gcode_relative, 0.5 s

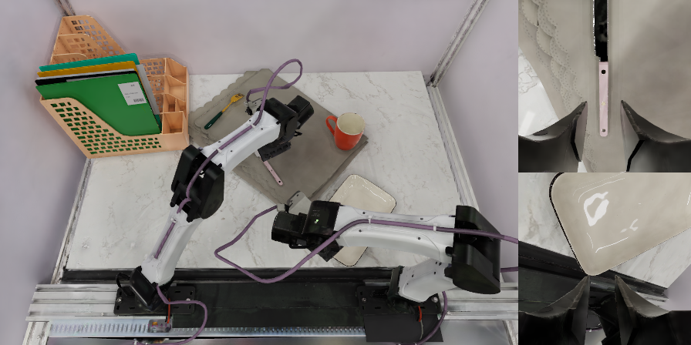R 118 -145 104, 40 -22 -89, 57 -70 43, 27. L 396 17 75, 41 28 -87, 51 -86 -3, 34. Camera -161 20 950, 49 2 -87, 0 -100 -2

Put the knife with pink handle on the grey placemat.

T1 G91 G1 X-16.6 Y4.6 Z-8.0 A-1.4 B1.2 C3.5 S26.7
T2 G91 G1 X-1.1 Y0.9 Z-1.1 A-0.1 B0.3 C0.0 S34.9
